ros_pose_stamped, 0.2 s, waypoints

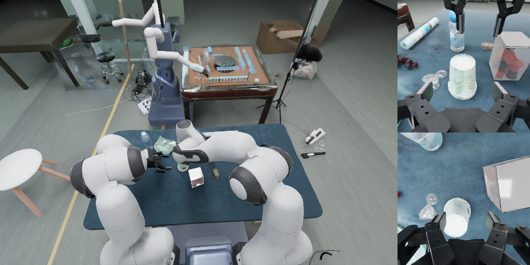R 498 110 150, 0 1 -100, -100 -8 0, 60. L 495 233 109, 25 -85 -47, -96 -29 0, 85. Camera -67 17 1117, 63 2 -78, 1 -100 -2
right_pose: {position: {x: 0.4981, y: 0.1097, z: 0.1501}, orientation: {x: -0.736, y: 0.677, z: 0.004, w: 0.001}}
right_gripper: {position: 0.0596}
left_pose: {position: {x: 0.4952, y: 0.2329, z: 0.1087}, orientation: {x: 0.687, y: -0.512, z: 0.413, w: 0.307}}
left_gripper: {position: 0.0849}

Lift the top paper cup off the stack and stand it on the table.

right_pose: {position: {x: 0.5058, y: 0.1220, z: 0.1438}, orientation: {x: -0.735, y: 0.678, z: 0.001, w: 0.000}}
right_gripper: {position: 0.0600}
left_pose: {position: {x: 0.4938, y: 0.2333, z: 0.1079}, orientation: {x: 0.689, y: -0.511, z: 0.413, w: 0.306}}
